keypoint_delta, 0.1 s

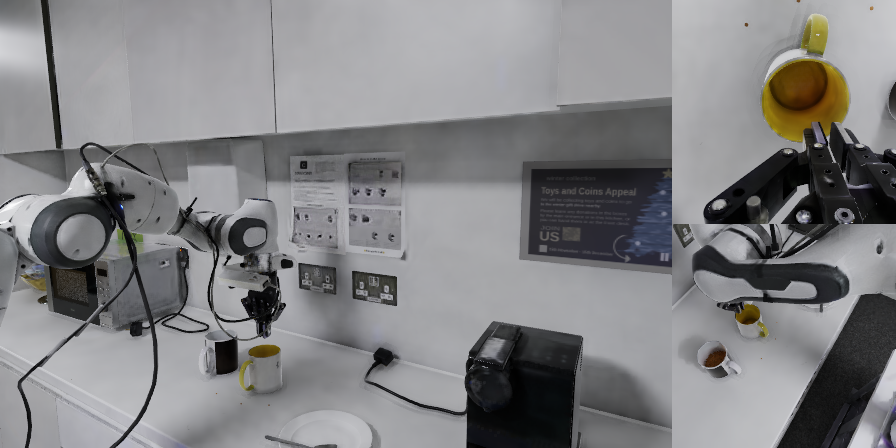R -194 425 1086, -1 100 0, -87 -1 49, 12. Camera 562, 0 13 99, 100 2 0

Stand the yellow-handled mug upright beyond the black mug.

R471522502522500484482500517
